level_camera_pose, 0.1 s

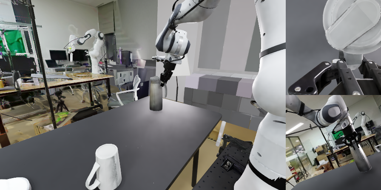R 142 211 922, -23 96 16, 58 0 81, 27. Camera 430, 0 30 95, 100 0 0
R535553480477596516558500581027

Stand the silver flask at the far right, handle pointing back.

R535555484480596519570500571000
